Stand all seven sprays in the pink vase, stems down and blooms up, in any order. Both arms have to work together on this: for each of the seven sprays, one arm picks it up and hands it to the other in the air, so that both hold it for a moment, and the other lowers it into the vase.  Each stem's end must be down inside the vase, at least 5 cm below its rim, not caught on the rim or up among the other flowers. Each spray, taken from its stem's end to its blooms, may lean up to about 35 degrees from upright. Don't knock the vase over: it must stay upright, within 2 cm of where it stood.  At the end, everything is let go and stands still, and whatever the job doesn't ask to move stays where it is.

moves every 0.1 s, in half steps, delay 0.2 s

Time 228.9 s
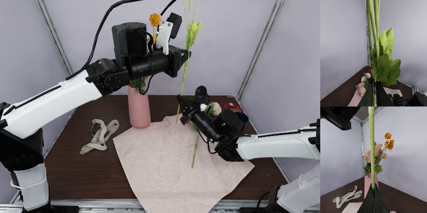C541 R519587367436467570574500567002 L524547362584501554554496416004

R501506502 L508520503504502509497
R499506503 L508520503504502509497
R499506503 L508520503504502509497
R499506503 L508520503504502509497
R499506503 L508520503504502509497
R499506503 L506520504504500509497
R499506503 L506520504501500508497
R499504503 L504520505501500508497
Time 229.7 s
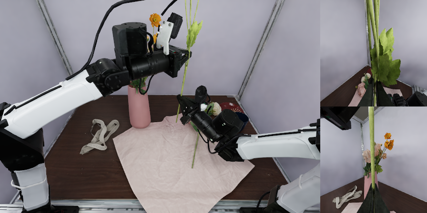C541 R519587367437467570574500567002 L524547361585501553553497415004

R499504503 L504520505501500508497
R499504503 L504520505501498506497
R499504503 L505520506501498506497
R498504501 L503518507501498506497
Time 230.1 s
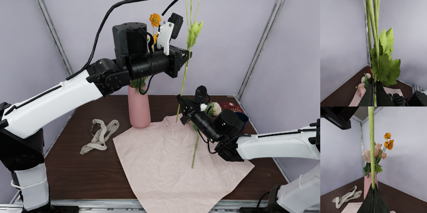C541 R519587367437467570574500567002 L524547361585501553553498415004

R498504501499500498532 L503518507501498506497
R498504501499500498532 L503518507501498506497
R500502500499500498526 L501516508
L497504503495498498497
L495494502495498494497
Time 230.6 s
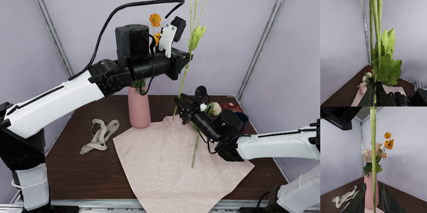C541 R519588367437467570574500567032 L525550362585504552552503415004

L494492501494498492497
L494490501494498492497
L495490502494498492497
L492490501494498492497
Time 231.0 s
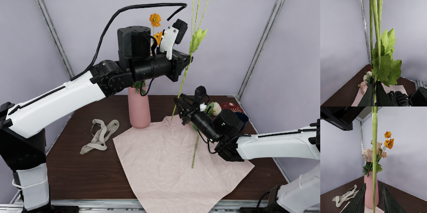C541 R519588367436468570574500567033 L525551362585505552552504415004

R508502490497500499500 L492488501494498492497
R519506478493502499500 L494490501494498492497
R539516460484508499500 L485484500493498490498
R554536445473512495500 L475478498493498490498
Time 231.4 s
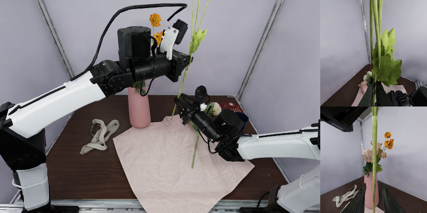C541 R519588367436468570574500567033 L525551362585505552552504415003

R545550453473512493500 L473478499493498490498
R535568480464516488500 L447460494494496487498
R525588506456520485500 L421438485497496484498
R512598517457518482500 L417430481498498481498
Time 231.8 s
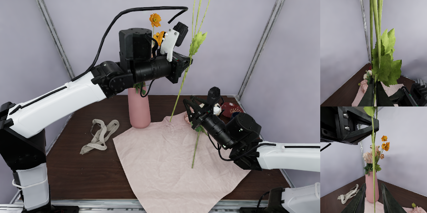C541 R527583358439469573576505565033 L525554362585508552552504415003

R512596517458518484500 L403408476501498478498
R514586516459518488500 L402404472502500475498
R515578513459520488500 L400414473499502478498
R517568512460520490500 L400424473498502481498
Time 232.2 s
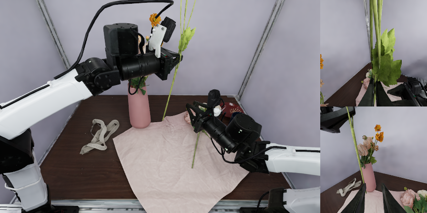C541 R531592358445485582582511557033 L516549362584506554554504416003

R517558512462520493500 L400426473498502481498
R518554511463520495500 L403432470497502484498
R518558511462520493500 L402436468497504484498
R518560511462520493500 L404438469495504485498
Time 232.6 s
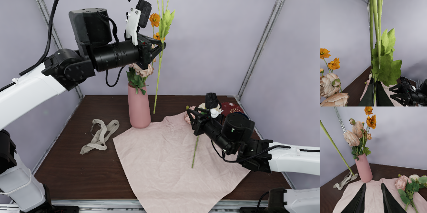C541 R533600359452502588587516547033 L502539361583501555555504417003

R518560510462520493500 L404440469495504485498
R520562511461520491500 L406442468495504485498
R521566512460522490500 L408442467493506484498
R522570514460522490500 L405438466494506483498
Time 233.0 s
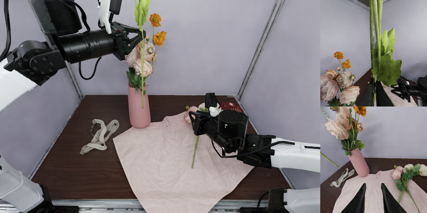C541 R536606360459517589590521537033 L489532359583497556556505417003

R524574513459524488500 L404432462494506481498
R526574514459524488500 L404428458495506480498
R528570514461524487500 L405426455497508479498
R528568514462524489500 L405428466499508478498
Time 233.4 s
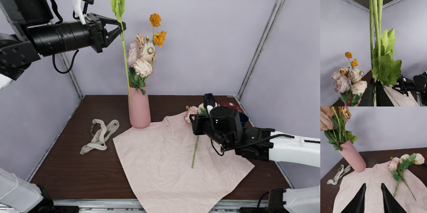C541 R538612360466533588593524527033 L476526359582496557557504418003

R529570511462524489500 L407434479499508478498
R526568508462522489500 L414440489498510477498
R523570507460520490500 L432452509500510476498
R522570505460520490500 L445456525503512472498
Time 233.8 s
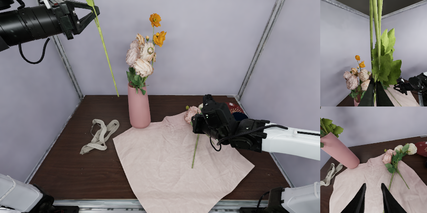C541 R542618362477548584596524513033 L461518359580490559560503420003

R521570503460520490500 L457454535506512471498
R522572501460520490500 L471468557506512471498
R522572499460520490500 L482478572505512473498
R522572499460520490500 L488484576505510473498
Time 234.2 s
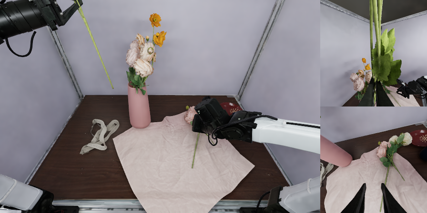C541 R544623363485560578597523502033 L451514364579483560560501420003

R521576497458520490500 L499488575504508476498
R521578497458520490500 L506490570504506480498
R520576495460520490500 L510488561503504483498
R519580494457520489500 L517490552500502487498
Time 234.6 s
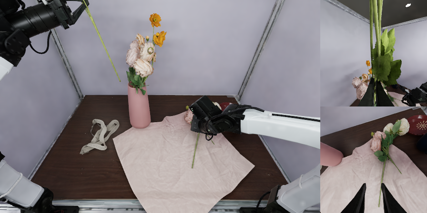C541 R546631363494574567598519488033 L450516381578476558559497419003

R516578493460520490500 L520482535501502488498
R517576490462518489500 L521476517502502490498
R517560488470514492500 L513468500504500489498
R516552486474512492500 L510470493504500489498
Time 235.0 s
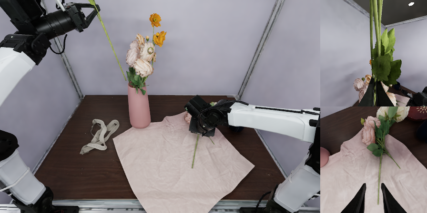C541 R547638363500584555597514478033 L452521393578477558559495419003

R513544490477512493500 L506472493502500490498
R512544492479510492500 L506472493502500490498
R513546494478510490500 L505474496502500490498
R516546491478510490500 L506476495500500491498
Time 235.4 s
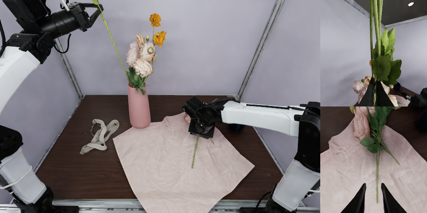C541 R548644363505589545595510471033 L454521395578476557558496419003

R514536492482508490500 L505476491502500490498
R513536490483508492500 L504472489502500490498
R513536490482508490500 L500474487502500490498
R514534492483508492500 L500474487502500490498
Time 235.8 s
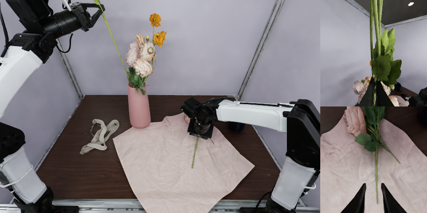C541 R549647363507592539594507467033 L455521396578476557558496419003

R514530492485506491500 L500474487502500490498
R515526489490504492500 L500474487502500490498
R512522488492504493500 L500474487502500490498
R511522491492502493500 L500474487500500491498
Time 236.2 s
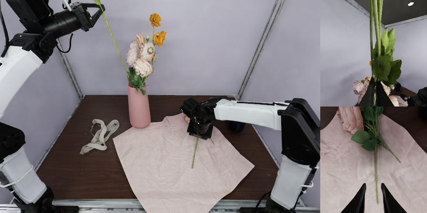C541 R549648363508593535594505465033 L455521396579476557558496419003

R511520491492502493500 L500476487500500491498
R511522491492502493500 L499478487500500491498
R511522491492502493500 L498482490499500492498
R511520491492502493500 L498482490499500494498
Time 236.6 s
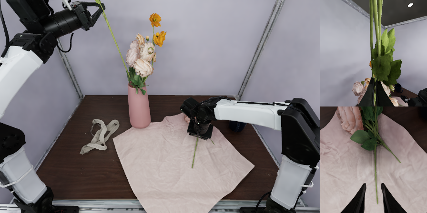C541 R549648363508593535594505465033 L455520396578475557558496419003

R511520491492502493500 L498484490499500494498
R511520491492502493500 L498484490499502494498
R511520491492502493500 L498484490499502494498
R511520491492502493500 L499484489498502495498
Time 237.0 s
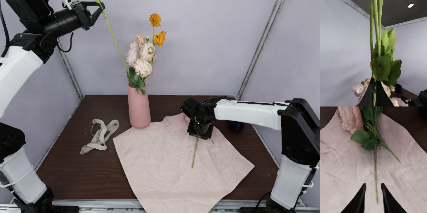C541 R549649363508593535594505465033 L455520396577474558559496419003

R509520491492502493500 L499486489
R508518494495502494500 L499486489
R506510495496502495500 L499490492498502495498
R504502498 L499492492498502495498
R504502498 L499492492496502495498
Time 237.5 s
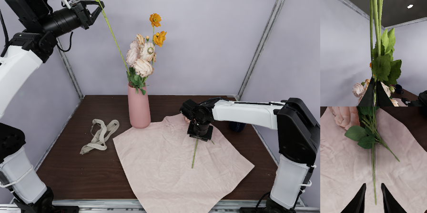C541 R550651362510594532594502465033 L455519396577474558559496419003

L499492494496502495498
L499492494496502495498
L499492494496502495498
L499492492496502495498
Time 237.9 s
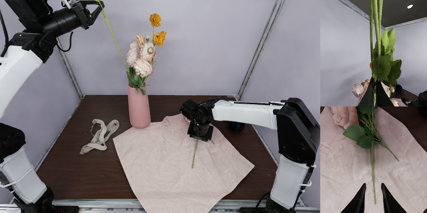C541 R550651361511594531593501464033 L455519396577474558559497419003

L499492494496502495498
L499492494
L499492494
L499494494
L500496496
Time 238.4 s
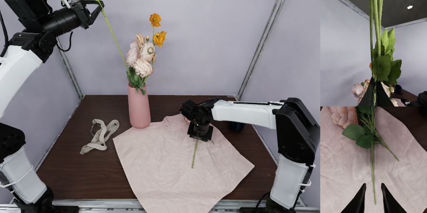C541 R550651361511594531593500464033 L455519395577473557559496419003

L500496496
L500496496
R502510504 L504508494
R501522506 L507520490499502498498
R500544509502498499500 L514548492498502501498
R500562513 L519566489
R499568512 L525566493502500504498
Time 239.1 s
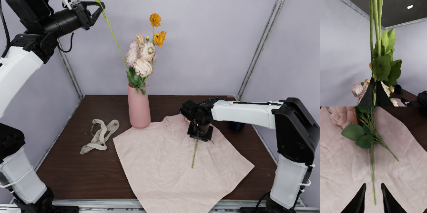C541 R550651361512595530593500464033 L455520396578473557558496419003

R502566510 L528558498504498505498
R501550511503494501500 L521536502508498503498
R500542509503494503500 L519542509504498505498
R500540509503494501500 L519552513502498505498
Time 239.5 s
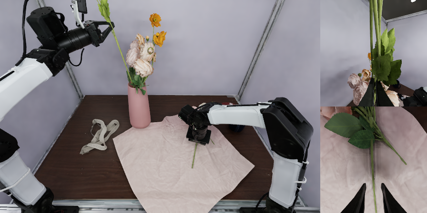C541 R550660363512595530593499463033 L461535397579480558557492418003

R500538504503494501500 L519552513501498506498
R501536502 L527568521496498511498
R504532498 L529574526494498511498
R503526501 L526572528492498512498
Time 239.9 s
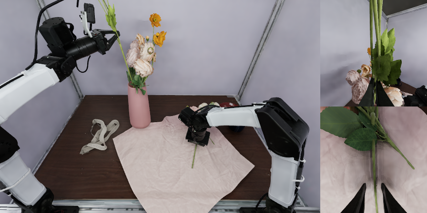C541 R550664364511594531593501463033 L464543399580482558558493419003

R504522498 L527588531489498514498
R503518497 L526596532487498515498
R505516496499494498500 L523588527486498513498
R504516494498494496500 L524596524486500513498
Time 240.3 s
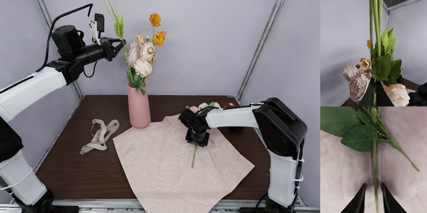C541 R550666365511594532593502463033 L467552402580488559558494419003

R504516494498494496500 L523602522486500513498
R504516494 L519596518486500513498
R504512494 L522598519489500514498
R504510494 L521594517491500513498
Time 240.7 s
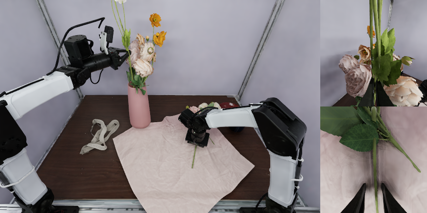C541 R550667365511594532593501463033 L471564406580497559559492420003

R505510496 L517582512492500512498
R505510496 L519584513492500510498
R505510496 L518578511492500510498
R504510494 L518568510493500510498
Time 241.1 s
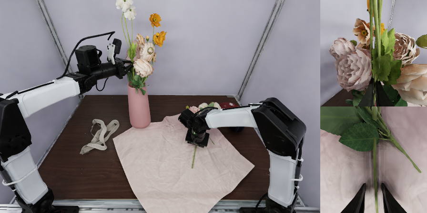C541 R550667365511594532593501464033 L473577408580505560560491420003

R504510494 L515564509493500510498
R505508496 L514556507494502507498
R504506498 L511552506494502507498
R502504499 L512548503496502506498
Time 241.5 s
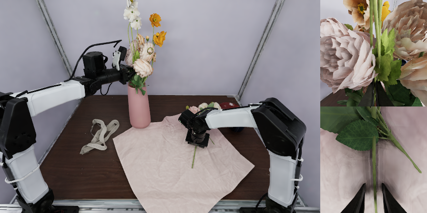C541 R551667365511594531593501464033 L475585410580511560560491421003

R503506497 L510542502496502506498
R503504497 L511538499
R503504497 L509534500
R503504497 L509534500497502503498
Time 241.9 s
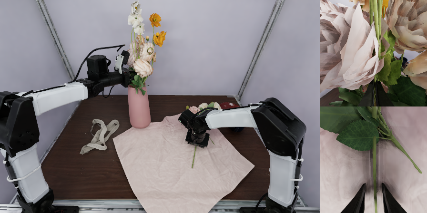C541 R550667365511594532594501465033 L476590411579514559561491421003

R503504497 L509534500
R503504497 L508528499
R503504497 L507522497
L505516496
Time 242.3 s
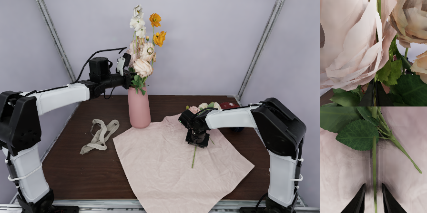C541 R551668365511594532594501465033 L477593411579516559561491421003

L505514496
L505514496
L505514496
L505514496
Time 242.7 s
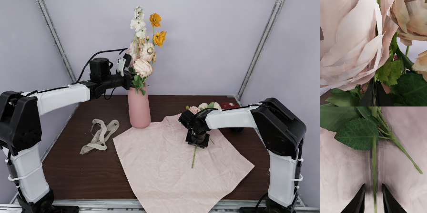C541 R551668365511594532594501465033 L477594411579516559561491421003

L505514496
L505514496
L503514497
L501514497
L500514500495500502498
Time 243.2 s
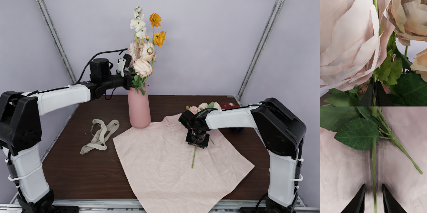C541 R551668365511594532594501465033 L477594411579514559561492421003

L500514500495500502498
L500514500495500502498
L500514500495500502498
L500514500495500502498
L500514500495500502498
L500514500495500502498
L500512500495500502498
L500512500495500502498
L498512501495500502498
L498512501495500502498
L498512501495500502498
L498512501495500502498
L498512501495500502498
L498512501495500502498
R502498499500500500467 L498508501495500502530
R502496499500500500467 L498506501495500502530
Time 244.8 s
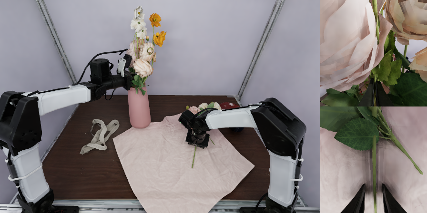C541 R551668365511594532594501465033 L478594411579514559560492421003

R506498495497500499481 L498498501495500502525
R507498492 L498476501
R507498490 L499470503
R507498490 L499464503
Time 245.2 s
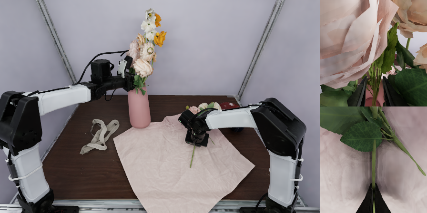C541 R550668365510594533594502466004 L478596410579518558560491421032

R507498490 L485462491505498496500
R507498490 L472458482508498494500
R507490490499500498497 L449454464508498494500
R507482490502500499497 L431452446508500494500
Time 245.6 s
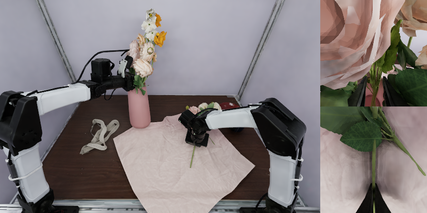C541 R550668365510594533594502466004 L477597410579521558560490421032

R505478491 L428450449510500493500
R503460492512500501497 L426438448514500492500
R500442496520502504497 L430426444517502490500
R498426496526502508497 L429416436520504491500
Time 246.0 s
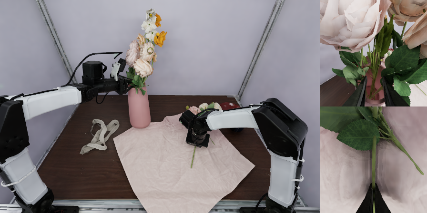C541 R551668365510594533594502466004 L471598404578524558561487422032

R488410499535500508497 L449402422524504489526
R483404501540500510497 L472392414525506488526
R478404499543500511497 L494396404525506487517
R479426507535502510497 L499412430521506488500
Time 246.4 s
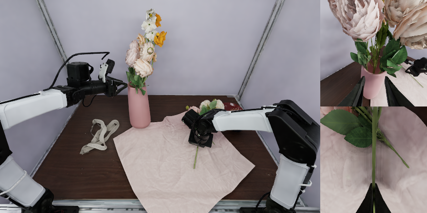C541 R552661362509592539595504468004 L460595395578524559562486423049

R477426508536502512497 L514418430521506488500
R477426508539504513497 L526420431518506487500
R477420502542502514497 L532420420518504487500
R476424506537502514497 L521420435518500485500
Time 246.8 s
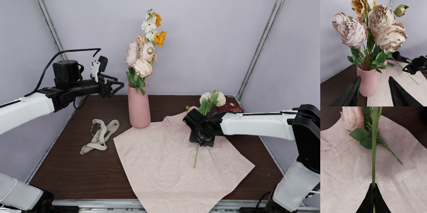C541 R551653360506586550595510472004 L460588385579519558560490421057

R476418509541502517497 L518412437519498485500
R476418509541502517497 L518412439519496483500
R475416503542500516497 L528416430517496484500
R476424506538500516497 L520424443515496484500
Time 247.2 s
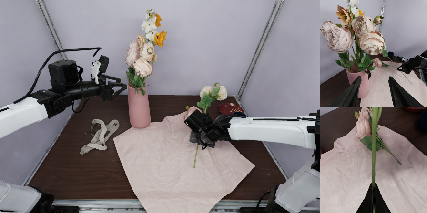C541 R549647358502580561596516476004 L465582375582516555557492418057

R476420511538500516497 L520418447516496482500
R478422510540500515497 L522416452516494482500
R475416507542498514497 L534410445515494480500
R476424506537498514497 L526412451518496481500
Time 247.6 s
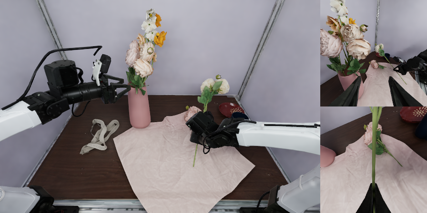C541 R547640357498571570596522481004 L471577366583513554555493417057

R477420508539496513497 L524394456521494477500
R478420510539496513497 L525380462522492475500
R476416506543492513497 L537368455522492472500
R476422506537494514497 L529380463521494473500
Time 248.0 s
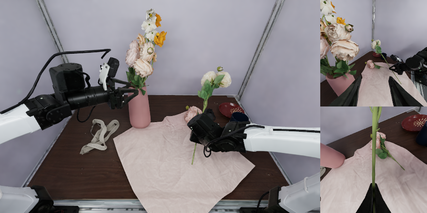C541 R545634357493562578596527487004 L479576358584514552553494416057

R476418506537494514497 L529390472517492475500
R475416507539494513497 L531396477516492473500
R472414506542492514497 L544386471516492473500
R476424504535494515497 L534392469516496473500
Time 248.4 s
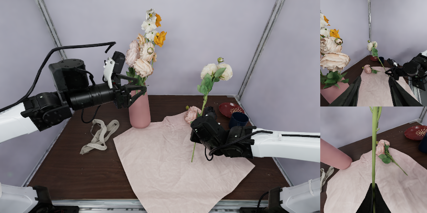C541 R543628357488551585595529495004 L487568351585509552552497415057

R472412506542490516497 L526388475517494470500
R468402506547486516497 L520390480517492470500
R462396504553480515497 L510396484515492471500
R457386506558478516497 L500404487514494474500
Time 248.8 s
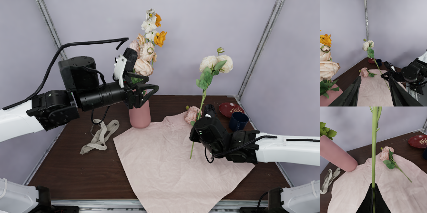C541 R541623357483540590595530505004 L496564346586507551551498414057

R455382507560476517497 L483412497514494474500
R452380506561472518497 L478412501514494474500
R449380504560468517497 L479414498514496474500
R445380505560466517497 L479414497512496473500
